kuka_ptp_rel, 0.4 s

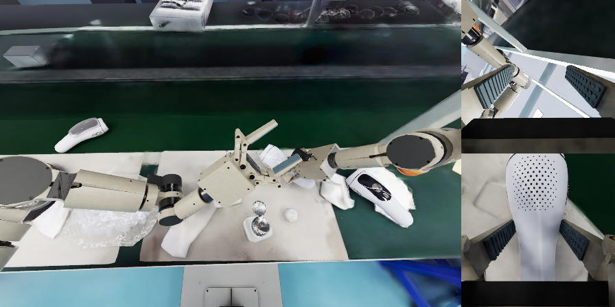R joints 58 84 108 92 -16 -1 -35, 585 -180 33, 29 32 -90, 74 -67 0, 65. L joints -34 99 44 -79 67 77 64, 530 -103 290, 36 -78 51, 47 62 62, 75. Base. Head 0 63. Camera 382 0 527, 46 0 -89, -1 -100 0

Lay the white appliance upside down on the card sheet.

R: PTP_REL {A1 -0.33, A2 0.67, A3 -0.42, A4 -0.41, A5 0.22, A6 -0.16, A7 0.15}
R: GRIP(75.6)
L: GRIP(75.6)
